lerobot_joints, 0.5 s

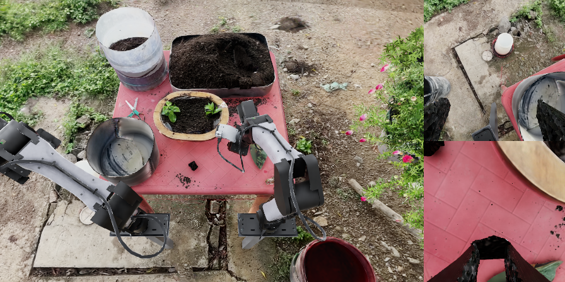R joints 15 85 55 -46 -16 -59, 279 -109 89, 17 33 -93, 96 -26 8, 27. L joints 61 73 95 -82 0 -1, 128 466 312, 24 44 -87, 88 -48 0, 94. Camera -164 -36 962, 47 1 -88, 0 -100 -1
{"right_j1.pos": 14.8, "right_j2.pos": 84.9, "right_j3.pos": 55.4, "right_j4.pos": -45.5, "right_j5.pos": -16.0, "right_j6.pos": -59.2, "right_grip.pos": 29, "left_j1.pos": 60.8, "left_j2.pos": 72.8, "left_j3.pos": 94.6, "left_j4.pos": -81.8, "left_j5.pos": -0.1, "left_j6.pos": -0.7, "left_grip.pos": 100}

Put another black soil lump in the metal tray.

{"right_j1.pos": 5.1, "right_j2.pos": 95.9, "right_j3.pos": 83.6, "right_j4.pos": -53.6, "right_j5.pos": -17.7, "right_j6.pos": -43.3, "right_grip.pos": 25, "left_j1.pos": 60.8, "left_j2.pos": 72.8, "left_j3.pos": 94.6, "left_j4.pos": -81.8, "left_j5.pos": -0.1, "left_j6.pos": -0.7, "left_grip.pos": 100}
